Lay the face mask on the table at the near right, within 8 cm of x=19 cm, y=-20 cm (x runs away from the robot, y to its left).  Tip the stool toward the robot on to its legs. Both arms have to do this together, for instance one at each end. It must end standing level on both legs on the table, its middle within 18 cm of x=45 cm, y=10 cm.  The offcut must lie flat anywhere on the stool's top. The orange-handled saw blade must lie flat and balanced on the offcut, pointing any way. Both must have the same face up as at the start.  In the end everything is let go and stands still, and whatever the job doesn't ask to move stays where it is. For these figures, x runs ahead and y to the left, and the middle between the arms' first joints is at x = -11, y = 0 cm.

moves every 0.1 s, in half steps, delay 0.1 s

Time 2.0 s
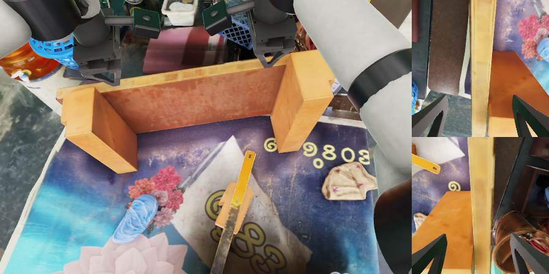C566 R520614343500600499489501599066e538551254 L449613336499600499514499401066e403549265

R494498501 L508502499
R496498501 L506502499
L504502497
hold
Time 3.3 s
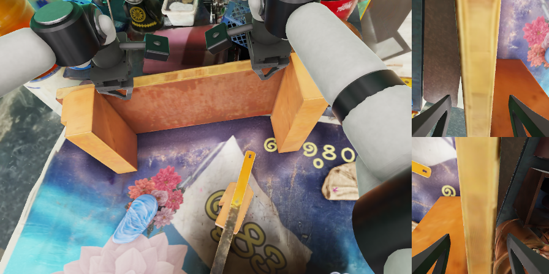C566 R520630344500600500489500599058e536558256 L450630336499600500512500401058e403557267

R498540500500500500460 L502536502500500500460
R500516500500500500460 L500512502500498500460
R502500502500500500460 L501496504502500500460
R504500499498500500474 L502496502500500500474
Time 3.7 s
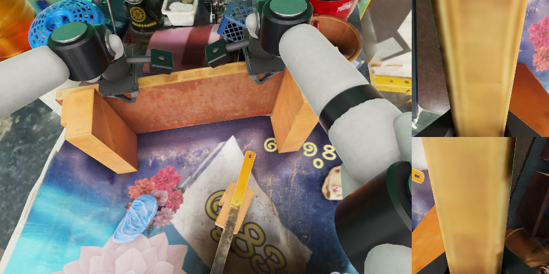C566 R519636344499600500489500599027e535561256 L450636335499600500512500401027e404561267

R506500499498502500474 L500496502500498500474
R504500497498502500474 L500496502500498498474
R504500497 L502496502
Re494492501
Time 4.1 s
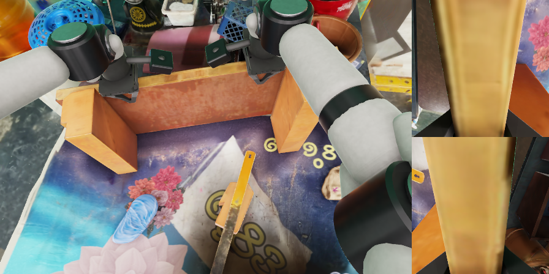C566 R519636344499600500488500599027e534561256 L450636335499600500512500401027e404561267

Re494492501 L500496502
L502496502
L500496502
L500496502
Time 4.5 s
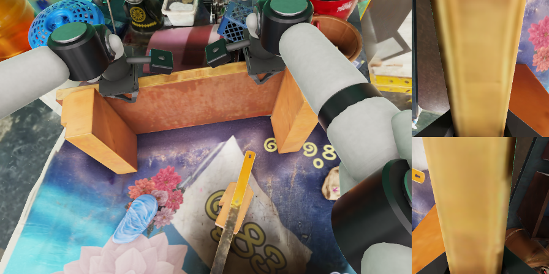C566 R519636344499600500489500599027e534561257 L450636336499600500512500401027e404562267

hold
hold
hold
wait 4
R500486498504500499490 L500486500504500501490
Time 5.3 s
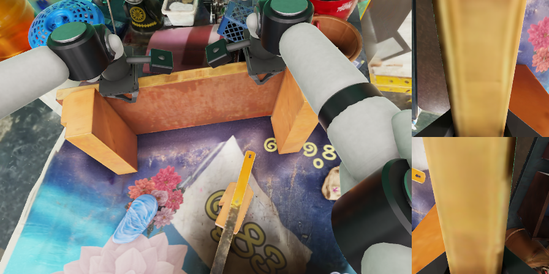C566 R519636343499600499489501599027e535560256 L450636335500600500512500401027e403561267

R499476494506502499490 L500474500506502501490
R495464497508500501490 L500464500509502503490
R501456504512502500490 L499454506512502502490
R500448510514500500490 L500448512514502502490
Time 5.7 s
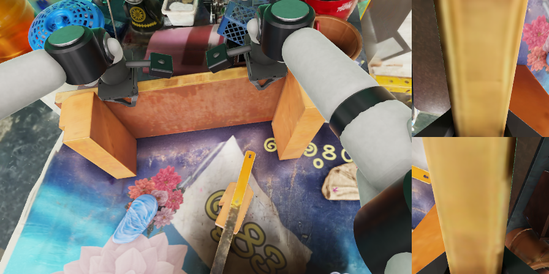C566 R519635339499600499490501600027e539559253 L450635332500600499511499401027e401560266

R501448508520502501490 L500450512521502503490
R500452502524504500490 L500456510525504502490
R497458492524504500490 L499460504525506502490
R505458493524504500490 L498462502525504502490
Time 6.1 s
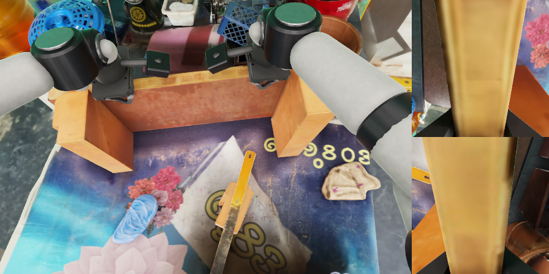C566 R520630336499600509493491599027e547555249 L450629331500600508508508401027e398558263

R504460501522504500490 L499466506523504502490
R502460502524504500490 L500466510525504502490
R502458500528504500490 L497466509527504504490
R497456496528504500490 L499464504529504503490
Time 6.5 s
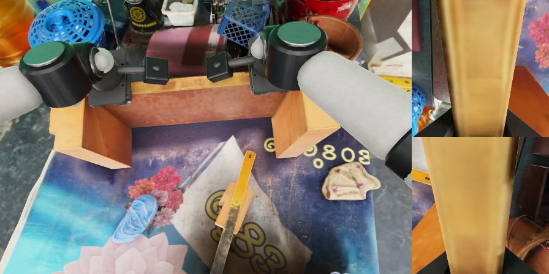C566 R520628332498598520496480598027e553553243 L450627329499598519505519402027e394557261

R499456496528504500490 L497464507529504503490
R501458508522504500490 L496468515523504502490
R501460508524504500490 L494468515525504502490
R499458504530504499490 L494468513531504501490
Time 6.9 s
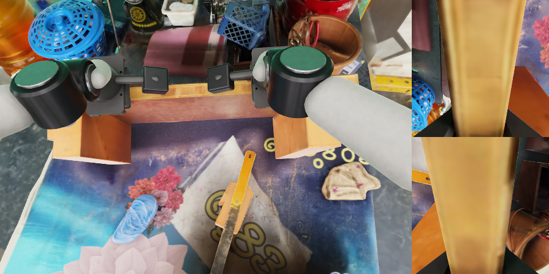C566 R520626328499596529499471596027e558551238 L450625327500596528502528404027e390557258

R493456497532504499490 L497468507533506501490
R496460499528502500490 L497472507531504501490
R496464499530504499490 L497472509531504503490
R495464497534504499490 L496474511535504503490
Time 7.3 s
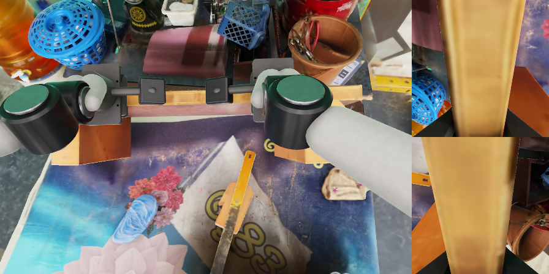C566 R520625322501591541503459591027e562551233 L450624324501592540499540408027e386559255

R495464495536504498490 L495474509537506502490
R494464503530502499490 L496474511533504501490
R494466503530502499490 L494476511533504501490
R494464503536504498490 L494474513536504500490
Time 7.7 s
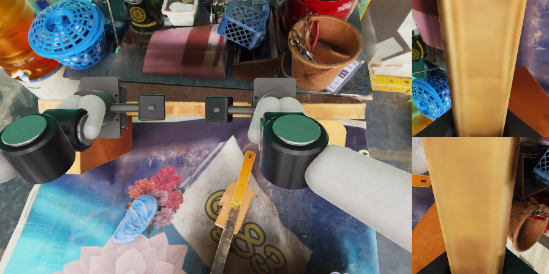C566 R520626317503585552506448585027e565553229 L450624321504585552496552415027e383561252

R492464499540504498490 L496474513540506500490
R493466505532502497490 L498476514533504501490
R491468508532502497490 L498478514533504501490e492494491
R491464508538502496490 L499476516538506500490e492496489
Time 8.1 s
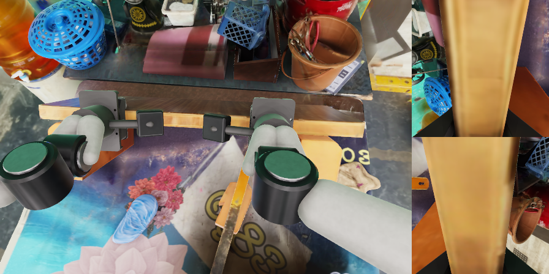C566 R520627313507578562509437577027e567557226 L450626320506578563494563423028e380564248

R492468503542504495490 L498476514540508498490
R493466509534500495490 L501474516532506499490
R493470509534502495490 L500478514532506499490
R495474507538504494490 L503478516538508498490
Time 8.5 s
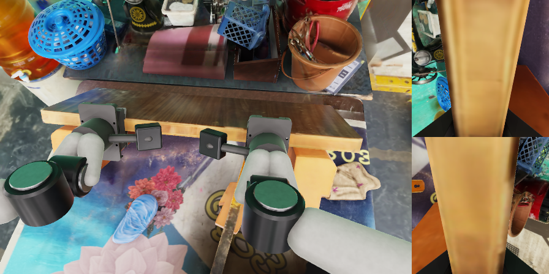C566 R519628310510569572510427568027e568564224 L449628319509569572492573432028e379566246

R496478501541504493490 L502482514542508495490
R499474508532502495490 L502476514532506497490e499502496
R498478511532502495490 L502478514532506499490e502506498
R497482509536504494490 L505480517538506498490
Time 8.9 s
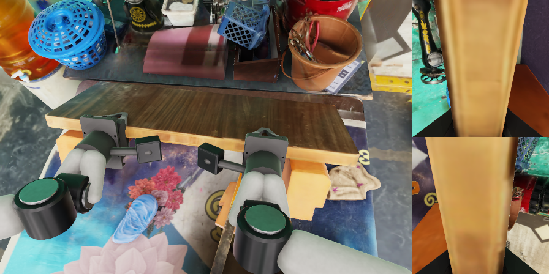C566 R518631307513558580510418557027e568573222 L449631319513558580492581442027e378570244

R501490506539506492490 L505488515542506495490
R504484510531504493490e494562477 L504482514534504497490
R506486513531502493490e494562473 L504482514532502497490
R506492513534502495490 L508484513536502494490
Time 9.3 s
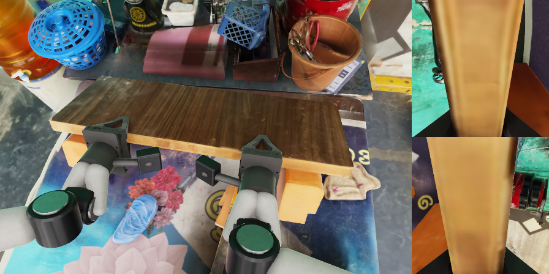C566 R517634305517545587508411545027e566583219 L448635319516546587492589455027e378577242

R504496512538502494490 L510492511538502494490e502568473
R506492513532502495490 L508486511534502495490e501564469
R506494511529500493490e485554470 L505490507532502495490
R504496514529500493490e480562463 L508492509532502495490
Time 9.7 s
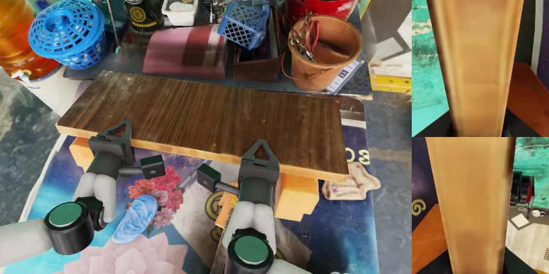C566 R518639305518532593506405531027e563594214 L449639319517533593494594468027e379588237

R506502513531502493490 L508496509534502495490
R508504511531502493490 L507496507532502495490e516580449
R505494507523502494490 L507490503526500496490
R507494507521502495490 L509488503524500496490
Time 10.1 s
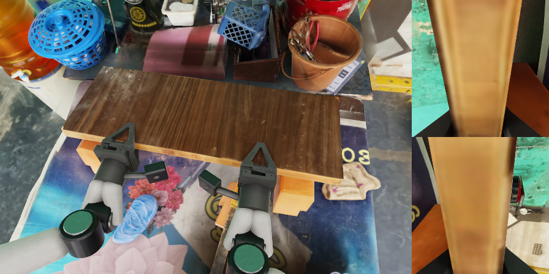C566 R518644306518520596504402519027e559605206 L449644320518520596496598480027e382600230

R508496511523502494490e469552458 L511490504526502496490
R508498509525502494490 L509492505528502496490
R507498505523502494490 L508490501526500496490
R507496507521502495490 L508488501524500496490
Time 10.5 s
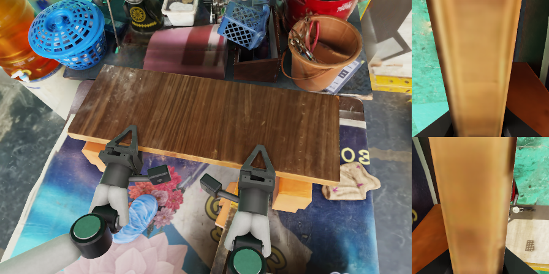C566 R518647307518510598502400510027e553613200 L449648321519511598498599489027e386609223

R505492505519502495490 L508486501522500497490
R505488505515502495490 L508480501518502497490e530538461
R505486505512502496490e469526473 L508480501514502498490e525530468
R507488505510502498490e470524475 L510480500512500498490
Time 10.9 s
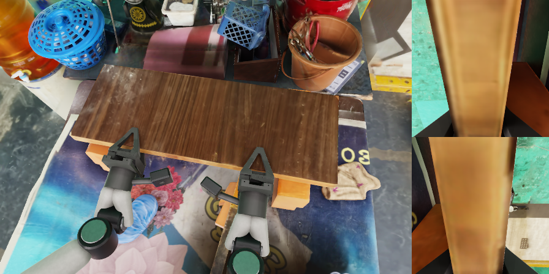C566 R518650307518505598500400505027e547618195 L449650321519506598499600494027e391616216

R507490503508502499490 L510482500510500498490
R507492503508502499490 L510484500510502498490
R505494503508502497490e472518480 L510486500510502498490e526524472
R507496503506502497490e465522473 L510488500508502499490e533528464
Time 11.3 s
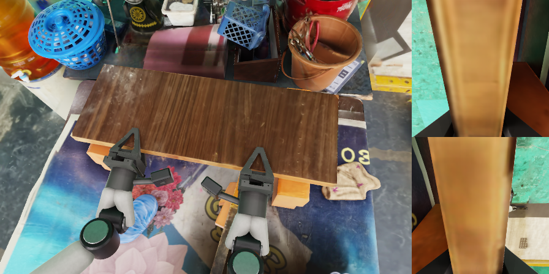C566 R518651307518503598500400503027e544621192 L449651322519504598499600496027e393619213

R506498501 L508490497508500499490
R504498499 L510492496506500499490
R504502499e471514482 L510494496
R504502501e466518477 L510498496e530520473
